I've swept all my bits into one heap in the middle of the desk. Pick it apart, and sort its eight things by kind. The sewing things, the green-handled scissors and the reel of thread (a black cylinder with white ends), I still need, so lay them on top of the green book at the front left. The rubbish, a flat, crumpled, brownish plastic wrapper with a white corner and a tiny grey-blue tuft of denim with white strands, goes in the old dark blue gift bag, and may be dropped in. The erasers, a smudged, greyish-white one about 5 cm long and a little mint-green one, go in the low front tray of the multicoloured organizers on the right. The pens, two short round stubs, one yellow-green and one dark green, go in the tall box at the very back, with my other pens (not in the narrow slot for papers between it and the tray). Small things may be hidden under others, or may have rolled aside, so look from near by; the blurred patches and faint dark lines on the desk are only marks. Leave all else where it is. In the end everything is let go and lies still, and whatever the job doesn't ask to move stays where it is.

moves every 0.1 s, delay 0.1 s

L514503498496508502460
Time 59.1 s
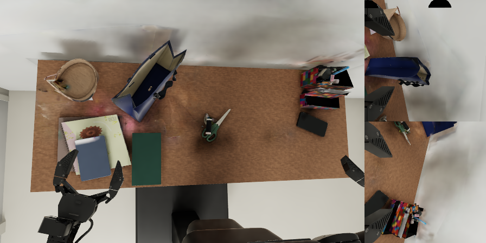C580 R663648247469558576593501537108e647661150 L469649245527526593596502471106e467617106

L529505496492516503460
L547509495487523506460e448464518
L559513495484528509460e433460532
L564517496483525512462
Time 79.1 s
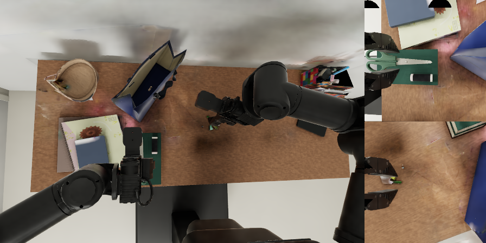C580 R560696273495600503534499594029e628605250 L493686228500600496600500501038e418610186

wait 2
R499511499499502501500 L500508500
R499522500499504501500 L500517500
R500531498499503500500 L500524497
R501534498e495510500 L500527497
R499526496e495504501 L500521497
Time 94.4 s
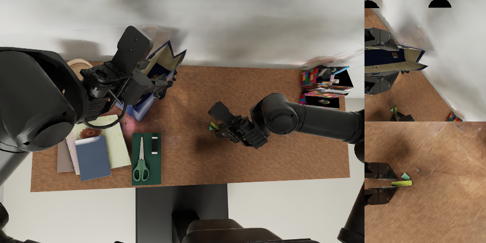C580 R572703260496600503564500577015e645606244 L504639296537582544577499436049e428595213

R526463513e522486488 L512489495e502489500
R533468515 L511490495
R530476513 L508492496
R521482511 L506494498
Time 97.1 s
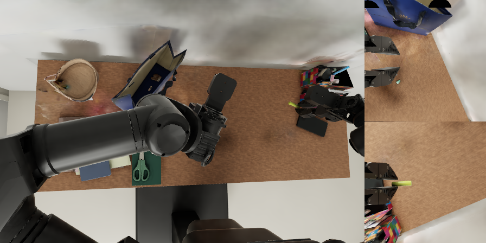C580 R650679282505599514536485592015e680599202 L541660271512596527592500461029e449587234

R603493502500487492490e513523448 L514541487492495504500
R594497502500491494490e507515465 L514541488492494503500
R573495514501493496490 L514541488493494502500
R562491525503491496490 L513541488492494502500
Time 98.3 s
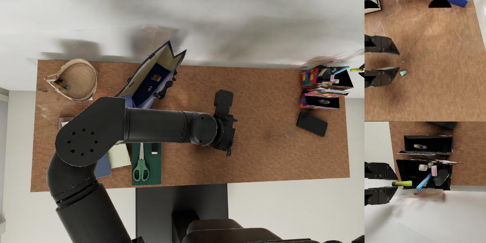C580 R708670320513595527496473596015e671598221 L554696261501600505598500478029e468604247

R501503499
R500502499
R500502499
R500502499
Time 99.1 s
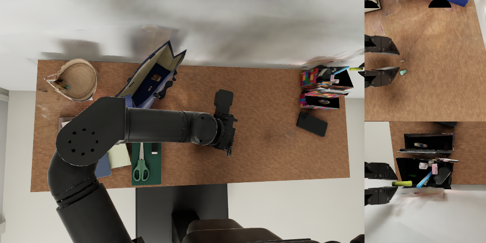C580 R708671320513595527497474596015e670600223 L554696261501600505598500479029e468605248

hold
R498512500 L500511500
R496524500 L500523501500501500500
R495535498 L498531499
R495540498 L497533500
R497533497 L498525499
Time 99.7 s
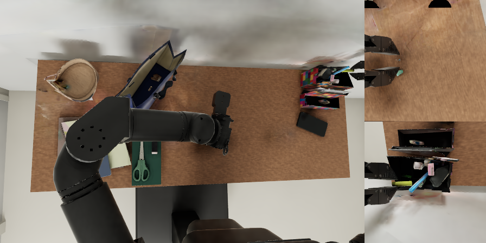C580 R706683320513595527497473596015e670602223 L555706262502600506597499477029e470609248

R499523498 L498517499e501515499
R501511499 L499508500e499510499
R500504499 L499503499
R500500500500500500514 L499500501500500500471
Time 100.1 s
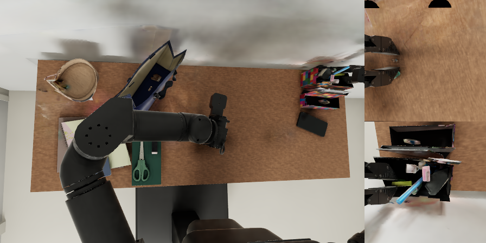C580 R706688320513596526497474596015e669605224 L554711262501600505597500477029e471613248

R500500500500500500508 L499500501500501500471
R501500500500500500506 L499501501500500500480
L498501500500500501493
L498501500500500501493
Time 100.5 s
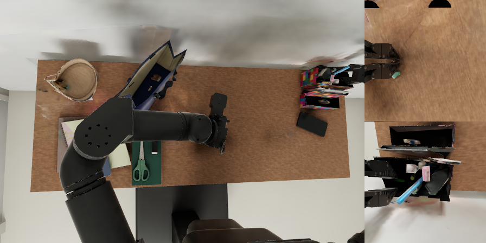C580 R706688320513596526497474596022e669605224 L554710262502600505597499477007e470613248

L499501500500500500493
R500494500 L499489500
R501488500 L499477500
R503476502 L499464504
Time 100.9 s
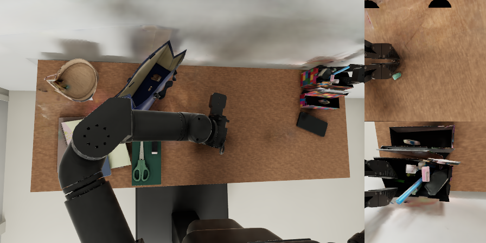C580 R705687320513596526496475597022e669604224 L553707261501600504597500478007e469611247

R505469501 L497458506
R505466502 L491457510
R505468502 L487457512
R503475502e502498498 L488465512
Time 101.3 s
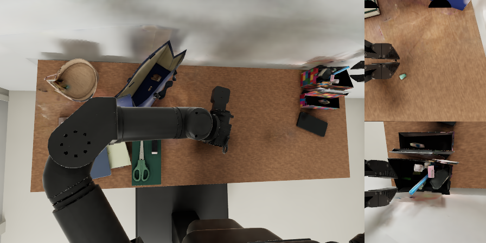C580 R707676319513596525496475597022e670601223 L549691264501600504597500477007e464604246

R503482502e502500498 L492474510
R500492502 L496486505
R501498500 L500494503
L502498501
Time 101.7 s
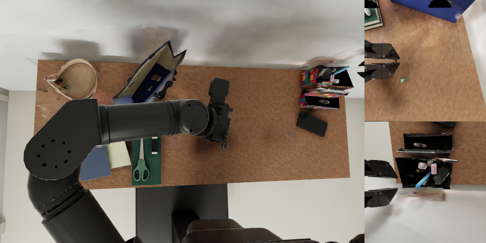C580 R708671320513596526496474596022e670600223 L546685266501600505597500477007e461600244

L502498501
L501498500
L502498500
L502498500
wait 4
R493501485500503500511 L498492502502502500493
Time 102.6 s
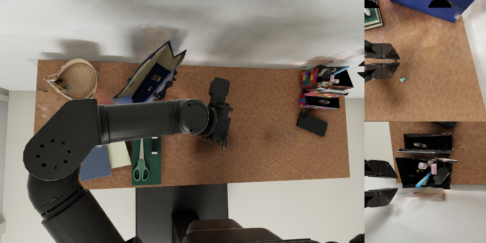C580 R708671320513596526496474596022e672600219 L547685267501600505597500477007e460599244

R486503471499506501511 L495484503504503499493
R473503457499508502508 L490470507507505498493
R464503451499511502500 L487461509509507498493
R453505452498512503500 L486453512511508497493
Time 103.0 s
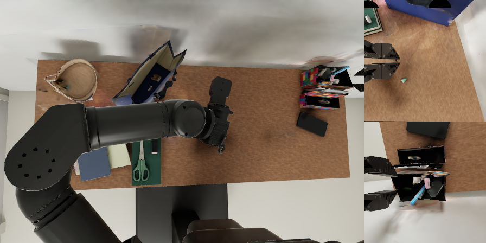C580 R700673303516596522511477597032e680601204 L543674268504599513595500470007e455595240

R448506456498513504500 L486450512511509496493
R443507463499513503500 L483450514512509495493
R441508467499514503500 L480452516512509495493e474482473
R437510474498514504500 L474457518511509495493e473487471
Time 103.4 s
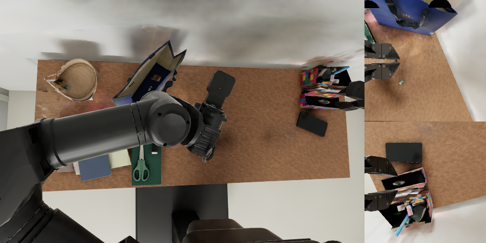C580 R678676287516597516534480592032e683602196 L536654273514595527590500456007e445588231

R436512479498514504500 L469460521511509495493
R435511484498513503500 L463469524510508494493
R434510486498513503500e481500547 L461474527509507494493
R434509488499514503500e474481552 L457483528507506494493
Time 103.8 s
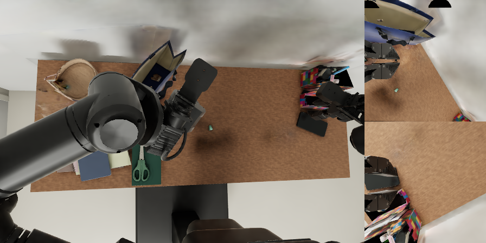C580 R653681280513599510554484582032e679600206 L522640282526589539583501444007e434588221

R431510486498515503500e470480551 L456490528507505495493
R422507483499520504500e467477550 L457497525505503496493
R405504479499524505500e463477551 L462500521504503496493
R392502476499528505500e461479550 L472502516502502497493
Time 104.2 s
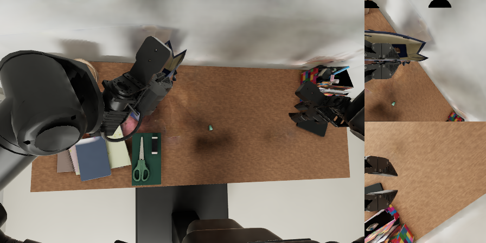C580 R638688277509599508562488578032e673598218 L505638293534583544578501438007e428593213

R386500474498533504500e459483550 L481502510501501498493
R387500472497537503500e457488548 L491502505
R393502470496540501500e456495546 L496502501e498496495
R404506468494540499500e456503543 L499502500e499495497
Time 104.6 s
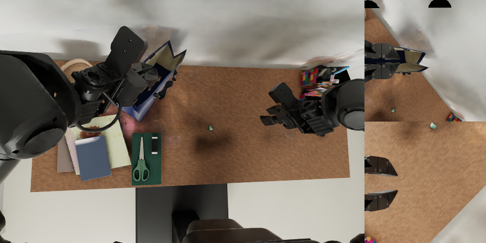C580 R604690273498599510578495562032e664597229 L501638296536582545577500437007e426595210

R415512466493534498500e457512539 L498501500
R427517467495524499500e460519532 L498502500
R437515476498515502500 L498502500
R454509486500510502500
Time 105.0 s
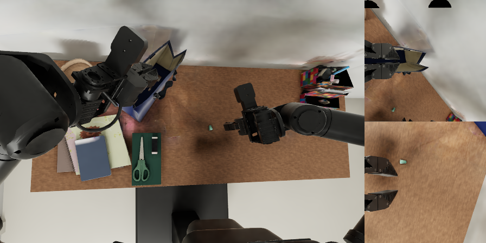C580 R573694264501600506597498526032e650600241 L500638296536582545578500437007e426594210

R467506489500506501500
R481504492499504501500
R488502494
R495501498
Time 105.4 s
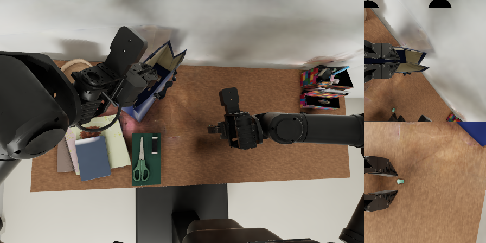C580 R563696261499600505598500520032e643604245 L500638296536582544578500437007e426594210

R498500499
hold
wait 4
R500511501 L500502500
R500522502 L500505500
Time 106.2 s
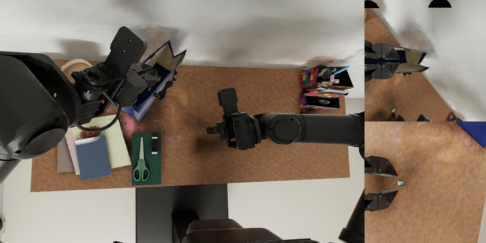C580 R563697261499600506598500520032e642605246 L500638296536582545578500437007e426594210

R501530500 L501508500
R500532500 L501509499
R500525499 L500508499
R501517499e499514499 L500507499
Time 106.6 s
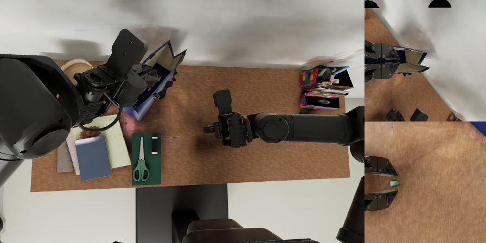C580 R563708261499600505598499520032e640610246 L500641296536582545578501437007e426595209

R501508500e501509498 L500505499
R500503499 L500503499
R500500501501501500468 L500502499500500500518
R501500501501501500468 L500502499500500500518
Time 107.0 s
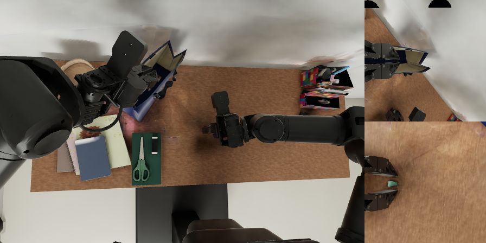C580 R563710261500600505598499519023e639612246 L501642296536582545578501437009e426595209

R501500499500500500478 L500502500499500500514
R501500500500500500484 L500501500499500500506
R500500500500500500484
R500500500500500500484
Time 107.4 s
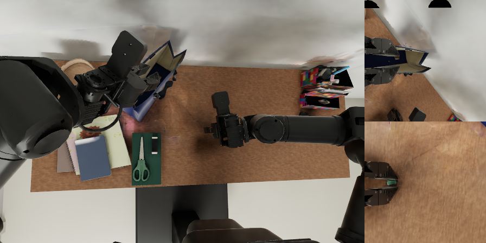C580 R563710261500600505598499520017e640612246 L500642296536582545578500437023e426595209

hold
hold
R500488500 L498496498
R501475500 L496492496
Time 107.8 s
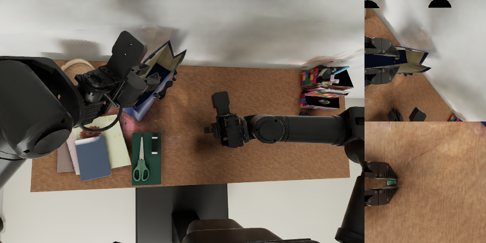C580 R563709260500600505598499519017e641611245 L500642295536582544577500437023e425595209

R507464504 L494484493
R513461507 L491477492
R525464510 L490476493
R534467512 L491478493
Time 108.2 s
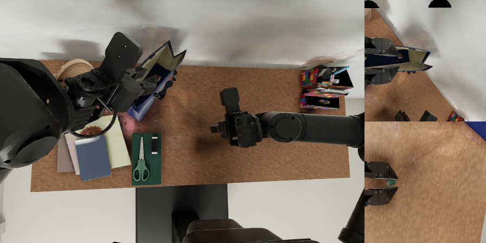C580 R569695262500600505598500520017e647605243 L497636291536583543577500436023e425594207

R531476511 L494483495
R522483509e519495487 L495487497e498492492
R511491504e510499493 L497492499e498494494
R503497501 L498497500
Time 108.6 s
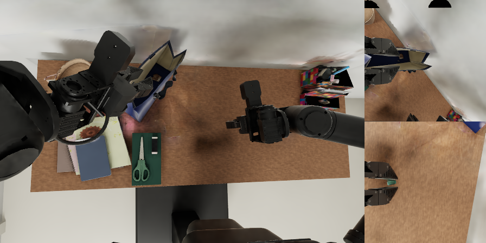C580 R579688265500600506598499519017e655601238 L496631290536582544577500437023e424592205

L499499500
hold
R506500501
R513500502
R530501507501503500490
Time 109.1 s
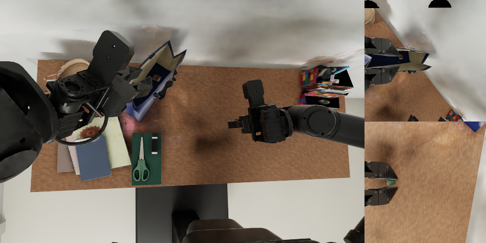C580 R581688265500600505598499520017e658601235 L495631290536582544578500437023e424592205

R544500512501504500490
R555500515501505500490
R561500517501505500490
R564501517501506500490
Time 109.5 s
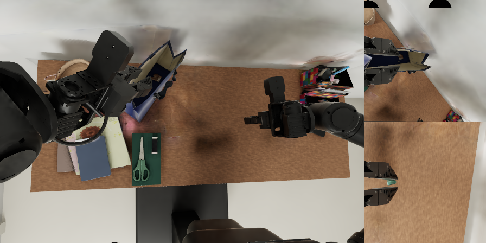C580 R602688270500600506599499515017e667601225 L495631290536582544578500437023e424592204

R564500517502506500490e522506469
R564500517502506500490e518507472
R563502516501506501490
R563502515500505500490
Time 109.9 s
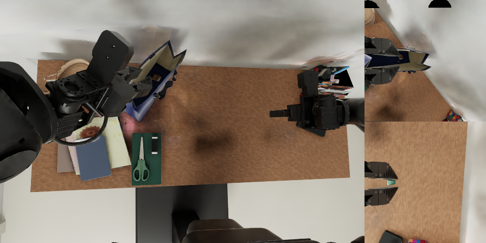C580 R628689277500600508600500508017e675602214 L495631290536582544578500437023e424592204

R564500516501505500490
R564499517502506500490
R564499517501506500490
R563499517501506500490
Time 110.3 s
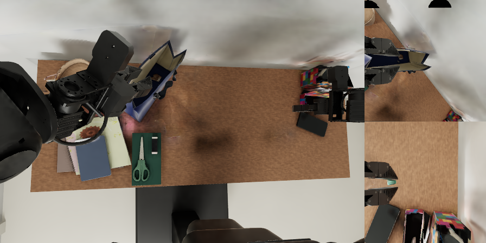C580 R654690282500600508600500502017e677602211 L495631290536582544578500437023e424592204

R563498518502506499490e498504505
R557502518502505500490e495505510
R551509516501505501490
R531518514
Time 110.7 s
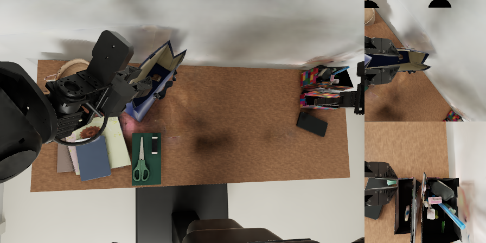C580 R679691289501599511600500495017e676603213 L495631290536582544578500437023e424592204

R511525514
R500531508
R501532501
R501528498
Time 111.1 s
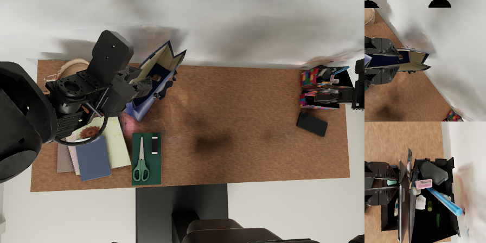C580 R682702294501599512600500493017e673606218 L495631290536582544578500437023e424592204

R500523498
R499512499
R499504499
R500501501500500500514
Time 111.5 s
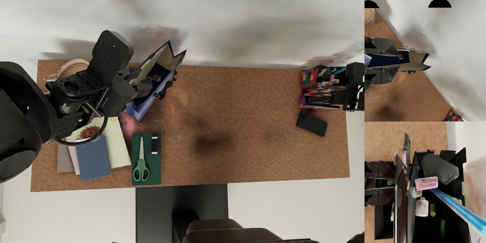C580 R682708293501599511600500494017e673608218 L495631290536582544578500437023e424592204

R500501501500500500507
R499500500500500500505
hold
hold
